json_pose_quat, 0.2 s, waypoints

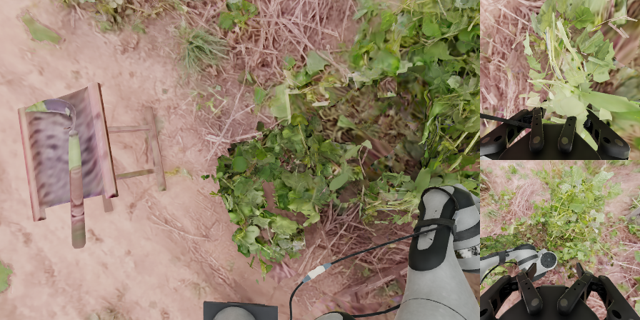R 348 -357 520, 47 -3 -88, 1 -100 4, 90. L 361 -263 36, -2 17 -99, 99 -11 -4, 51. Camera 506 139 1033, 0 16 -99, 0 -99 -16
{"right": {"position": [0.348, -0.357, 0.520], "rotation": [0.017, 0.970, 0.011, 0.243], "gripper": 0.090}, "left": {"position": [0.361, -0.263, 0.036], "rotation": [0.069, -0.743, -0.663, -0.049], "gripper": 0.051}}

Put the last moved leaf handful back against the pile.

{"left": {"position": [0.358, -0.223, 0.041], "rotation": [0.088, -0.714, -0.691, -0.072]}}
